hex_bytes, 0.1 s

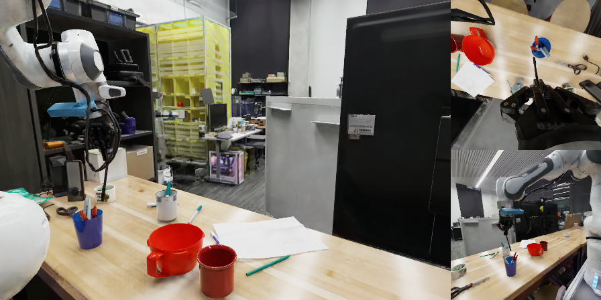R -350 187 798, 10 99 10, -91 5 41, 7. Camera 442, 0 21 98, 100 1 0

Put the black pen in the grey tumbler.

6D67438237E57C37A1FFF
